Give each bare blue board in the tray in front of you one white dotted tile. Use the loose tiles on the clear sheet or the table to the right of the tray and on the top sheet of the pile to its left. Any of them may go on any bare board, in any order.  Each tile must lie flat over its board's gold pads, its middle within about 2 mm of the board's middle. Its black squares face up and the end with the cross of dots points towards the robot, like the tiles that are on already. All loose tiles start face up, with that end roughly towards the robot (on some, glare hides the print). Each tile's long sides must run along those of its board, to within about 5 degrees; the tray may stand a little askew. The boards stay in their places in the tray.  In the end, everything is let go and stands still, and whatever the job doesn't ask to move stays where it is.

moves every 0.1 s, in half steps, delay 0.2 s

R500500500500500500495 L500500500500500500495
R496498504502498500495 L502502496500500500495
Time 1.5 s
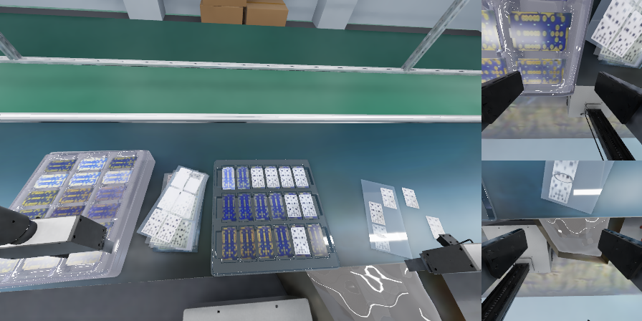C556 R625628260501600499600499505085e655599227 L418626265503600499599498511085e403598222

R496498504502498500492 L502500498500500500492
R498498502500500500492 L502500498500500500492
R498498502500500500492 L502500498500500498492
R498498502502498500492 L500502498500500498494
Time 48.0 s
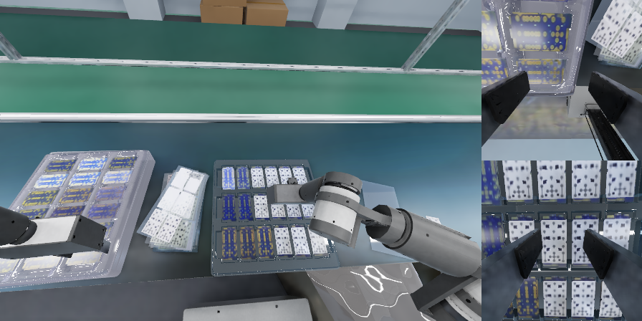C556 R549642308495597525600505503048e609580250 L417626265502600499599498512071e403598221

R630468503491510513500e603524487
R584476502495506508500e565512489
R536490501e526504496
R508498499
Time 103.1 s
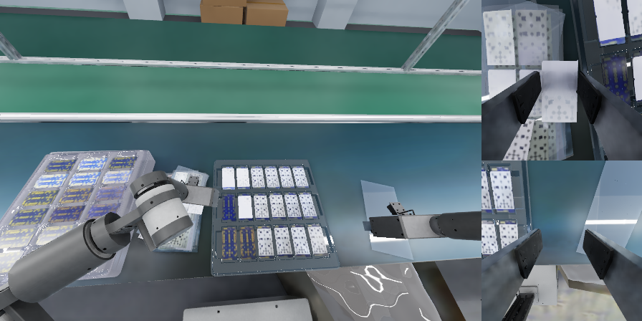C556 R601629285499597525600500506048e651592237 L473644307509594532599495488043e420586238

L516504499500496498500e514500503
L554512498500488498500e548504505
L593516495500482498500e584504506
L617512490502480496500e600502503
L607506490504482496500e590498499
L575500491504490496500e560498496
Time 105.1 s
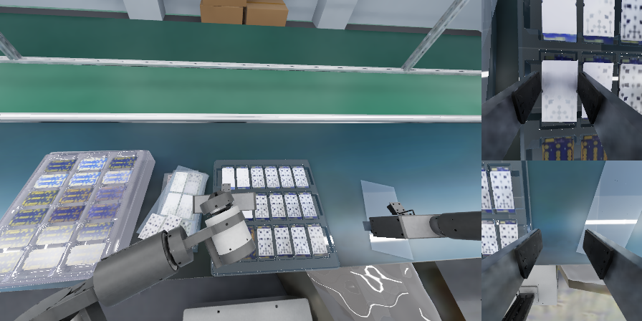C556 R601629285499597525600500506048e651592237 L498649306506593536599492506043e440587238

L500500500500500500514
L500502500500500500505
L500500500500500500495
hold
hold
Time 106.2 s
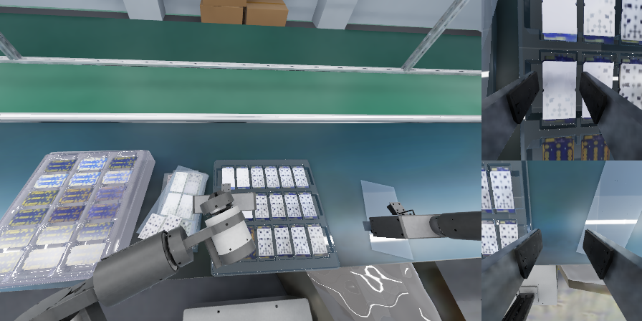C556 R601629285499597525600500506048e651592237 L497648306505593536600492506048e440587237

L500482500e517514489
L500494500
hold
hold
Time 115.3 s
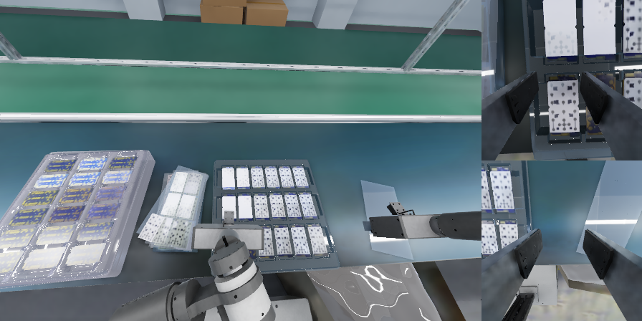C556 R601629285499597525600500506048e651592237 L498645285499593536600501501049e447601225

L502490500500500500537
L500494500500500500537
L500496500500500500514
hold
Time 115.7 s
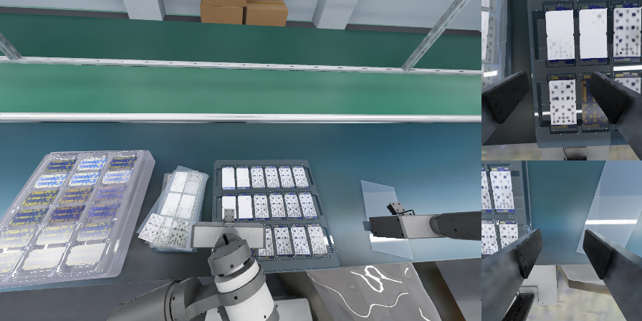C556 R601629285499597525600500506048e651592237 L498643285499593536600501501086e447600226

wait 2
L498500500e500500500
L496500502500502502500e498500500
L492502503498506504500e498500502
L486502505496508504500e496500502
L482502505496510504500e494500502
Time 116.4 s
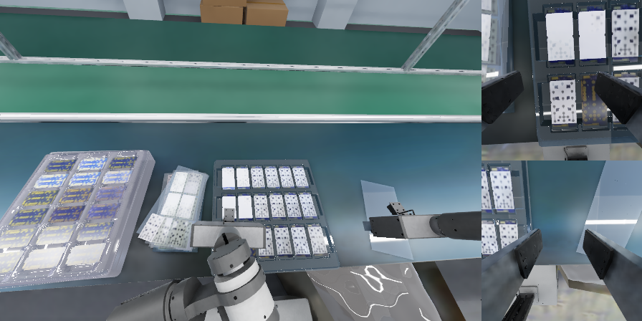C556 R601629285499597525600500506048e651592237 L497642285499594535600502497086e447600226

L477504506496512506500e492500501
L471506508495514508500e492500503
L469504508493516508500e492498503
L467504508491518507500e492498503
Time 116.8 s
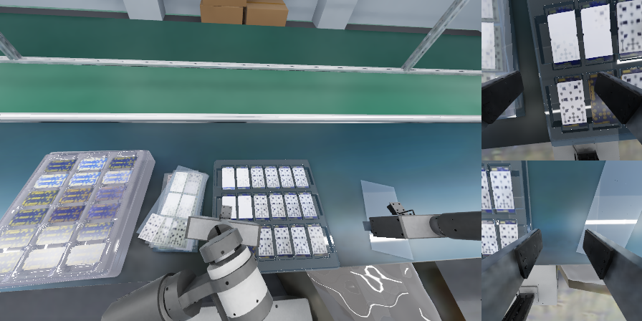C556 R601629285499597525600500506048e651592237 L494643286498595532599506488086e446600226

L463504509491518507500e490498503
L461506509491520509500e490498503
L459506507491524507500e488498503
L459504507490524505500e486500503
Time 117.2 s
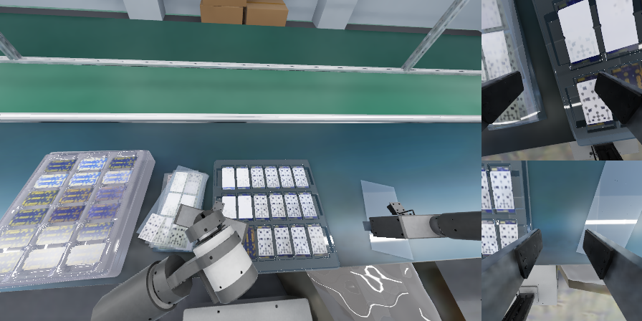C556 R601629285499597525600500506048e651592237 L485644288496597525595512470086e444599227

L457504507489526507500e488496505
L458504505490528505500e488498503
L456506503488528503500e486498503
L456504503488530503500e486498503
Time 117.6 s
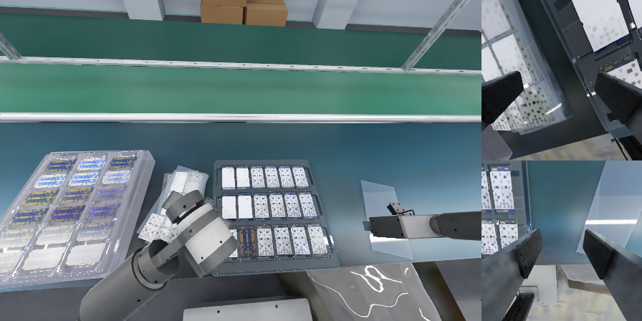C556 R601629285499597525600500506048e651592237 L476645290496598518586512450086e441599228

L456504501490530501500e486498503
L458504499490532499500e486498503
L458502499488532499500e488496503
L460500499490532497500e488494505
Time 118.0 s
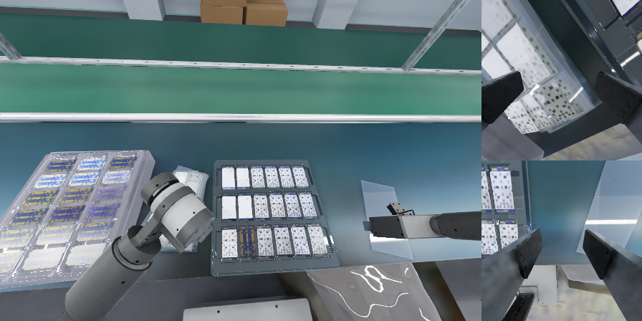C556 R601629285499597525600500506048e651592237 L467646290498599511572509431086e438598229

L462500497490534495500e486498503
L462502495490534493500e486496503
L464500495493532491500e486498501
L466500496495532492500e488498501
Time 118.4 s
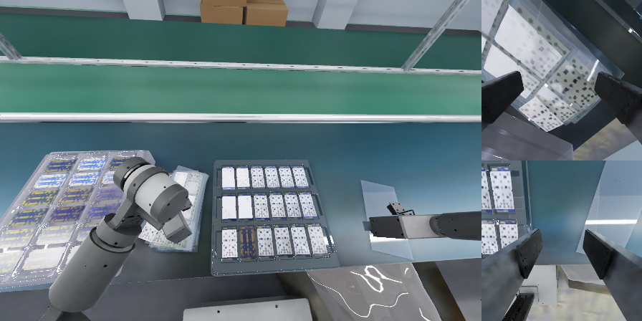C556 R601629285499597525600500506048e651592237 L459647289503600503551501414086e436598229

L470498496495532492500e488498501
L472498494497532490500e488496501
L472498494499532488500e488498499
L474498494499530488500e490496501
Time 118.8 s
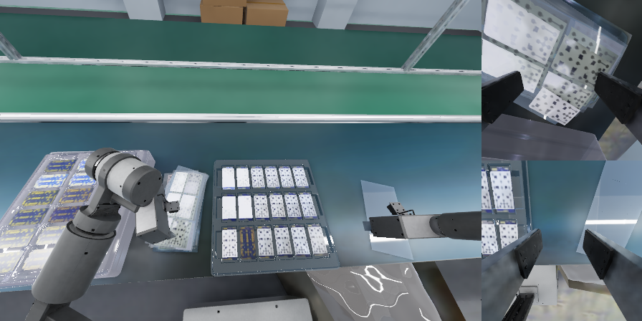C556 R601629285499597525600500506048e651592237 L452647288510599497528494404086e433597230

L478496494499530488500e490496503
L480496493501528488500e490496501
L482496493501526488500e492498501
L484496495501524488500e492496501
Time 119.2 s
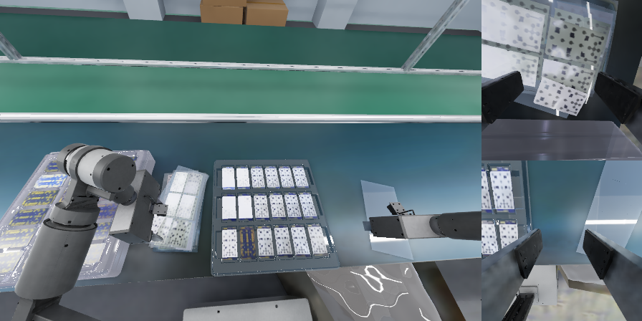C556 R601629285499597525600500506048e651592237 L447646286518598493504492400086e431596230

L486494497503524488500e492498501
L486496495505522488500e494498500
L488496495505518490500e494500500
L490496497503516490500e494498500
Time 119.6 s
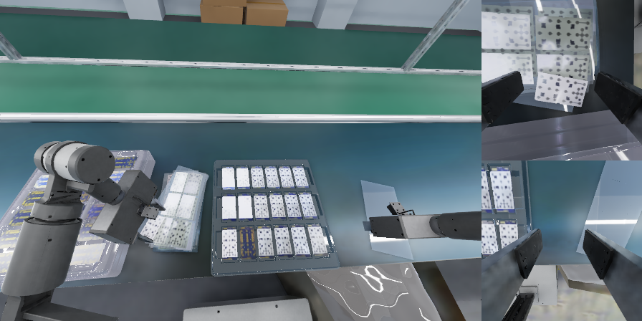C556 R601629285499597525600500506048e651592237 L444645285526596491483495402086e429596230

L492498497503514492500e496498502
L494498498504512494500e496500500
L494498498502510494500e496500500
L496498498502506496500e498498500
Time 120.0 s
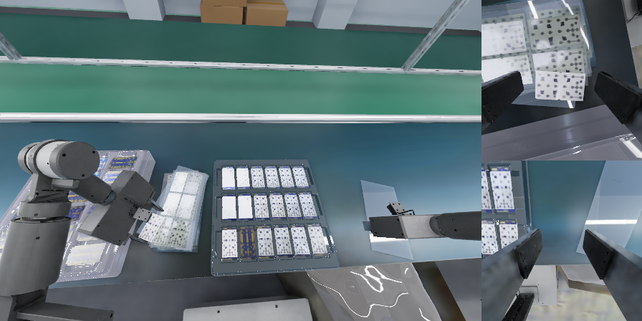C556 R601629285499597525600500506048e651592237 L442644285531595490472499404086e428595230

Le500500500
Le500500500
hold
hold
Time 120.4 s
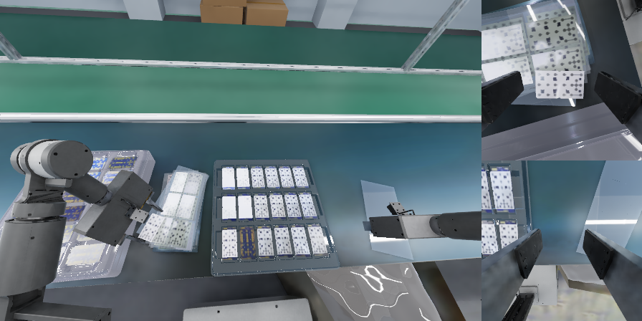C556 R601629285499597525600500506048e651592237 L442644285532594491470500404086e428596230

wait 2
L498514500e498504498
L498540500e499512490
L498544498e499514488
L498522498e498508494
hold
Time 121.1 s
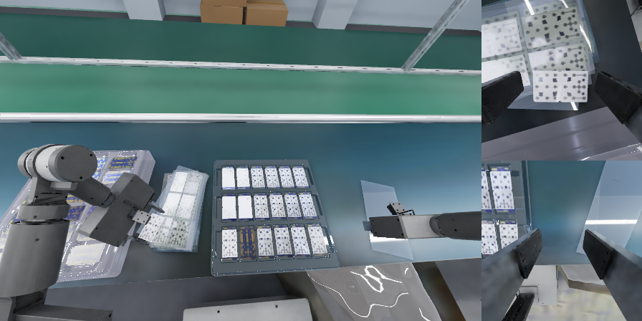C556 R601629285499597525600500506048e651592237 L442649284532594491470501405086e428597229

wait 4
L500502498
L500502500500500500495
L500500500500500500495
L500500500500500500492
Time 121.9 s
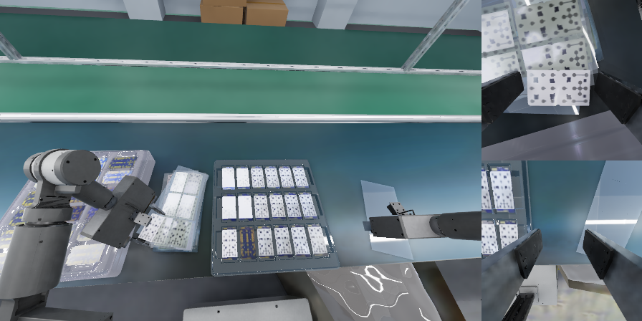C556 R601629285499597525600500506048e651592237 L442650285532594491470501405083e428597228

L500502500500500500492
L500500498500500500492
L500500498500500500492
L500502500500500500492
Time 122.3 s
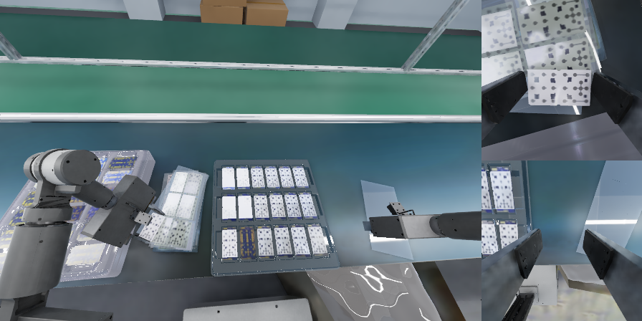C556 R601629285499597525600500506048e651592237 L442650285532594492470502405076e428597228

L500500500500500500495
L500500500500500500506
L500488500
L500476500
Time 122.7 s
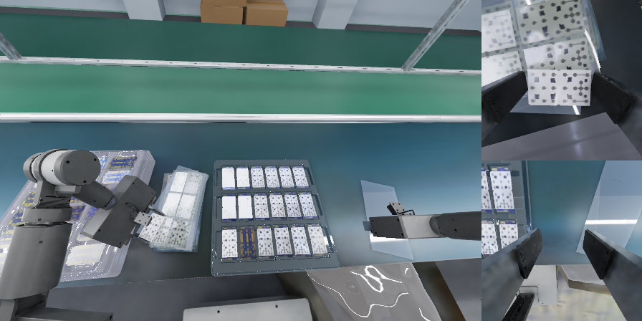C556 R601629285499597525600500506048e651592237 L442650285532594491470502405076e428597228

L500472502
L500482502e484496503
L500494500e484500499
hold
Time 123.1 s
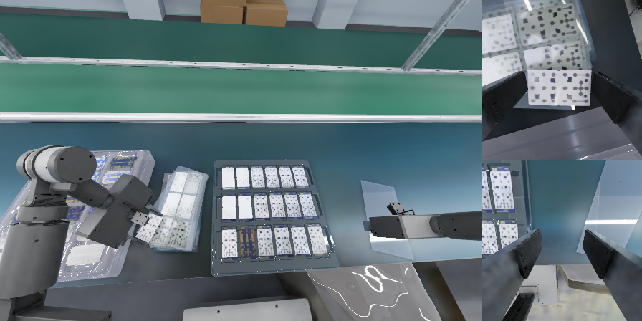C556 R601629285499597525600500506048e651592237 L441646284532594490471500404076e427597229

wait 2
L504500502e502500500
L516500507500498502500e504500502
L529500510500494504500e508500503
L543502513502492506500e512502501
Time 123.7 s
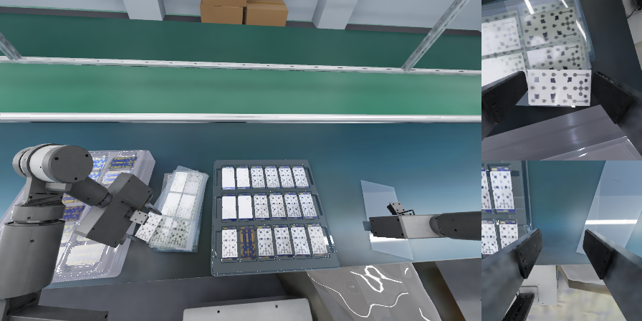C556 R601629285499597525600500506048e651592237 L443646285530595491472500404076e426597229

L559502516504490506500e514502501
L573502515504488504500e518500503
L583502512502488504500e520500503
L596502509502488504500e524498506
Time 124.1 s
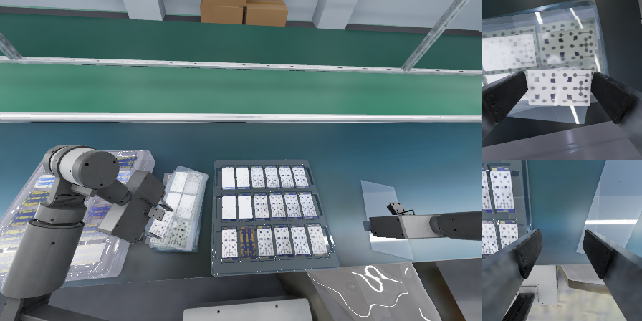C556 R601629285499597525600500506048e651592237 L456647288527596496481501402076e430597230

L604500504504488502500e526500504
L611500494504488500500e526500502
L615500484502486498500e526500500
L616498478502488496500e528500500
